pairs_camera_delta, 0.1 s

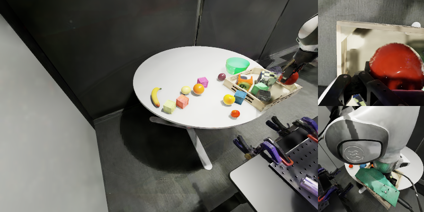R 701 -147 704, 8 68 73, -87 40 -28, 72. Camera 574, -8 -68 -73

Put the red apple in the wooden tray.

position x=+1 y=+9 z=+9 rotation rx=-0.1 ry=+0.0 rz=+0.0 grip=-40
